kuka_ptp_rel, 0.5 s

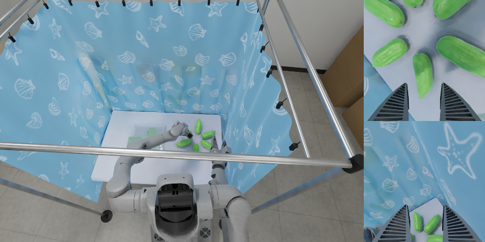R joints -108 -2 -2 -165 34 -26 -34, 399 -277 344, 91 -21 -37, -37 -83 -42, 71. L joints -10 10 91 -68 35 24 -54, 633 -61 84, 46 -9 -88, -63 67 -40, 67. Camera -143 -28 1417, 55 -1 -84, -6 -100 -2

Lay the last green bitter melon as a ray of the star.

R: GRIP(71.6)
L: PTP_REL {A1 -4.03, A2 6.31, A3 -1.05, A4 -14.72, A5 0.59, A6 5.14, A7 -8.24}
L: GRIP(68.3)
